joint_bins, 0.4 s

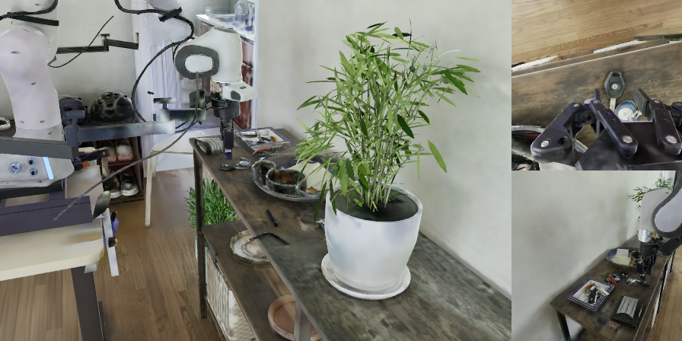R joints -13 16 3 -139 -1 156 2, 484 -83 52, 1 0 -100, 21 98 0, 50. Camera 120 -1325 553, 31 86 -39, 94 -34 1

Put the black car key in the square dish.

128 136 128 129 127 135 129 144
